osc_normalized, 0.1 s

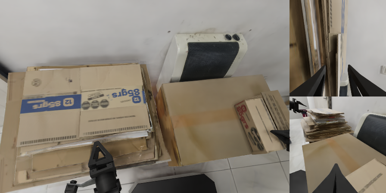R 369 -262 155, 45 87 -20, 89 -46 0, 0. L 377 402 184, 93 24 -29, 29 1 96, 39. Camera 315 322 733, 38 -15 -92, -12 -99 11

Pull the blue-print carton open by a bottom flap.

[0.000, 0.000, 0.000, 0.000, 0.000, 0.000, 1.00, -0.001, 0.016, -0.007, 0.004, 0.011, -0.009, 0.19]
